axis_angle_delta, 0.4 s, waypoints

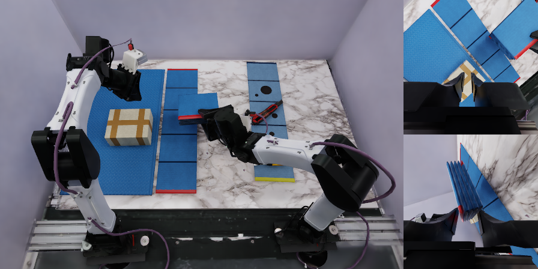R 377 2 135, 85 25 -47, -44 -16 -88, 48. L 453 235 186, 40 -51 -76, -69 -71 12, 15. Camera -94 40 851, 49 -3 -87, -6 -100 0

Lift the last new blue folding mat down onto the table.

right position: -0.6 -6.6 -2.5; rotation: 0.34 -0.18 0.92 4.9; gripper: 1.0
left position: -0.6 -1.9 2.1; rotation: -0.25 -0.48 -0.84 18.0; gripper: 1.0
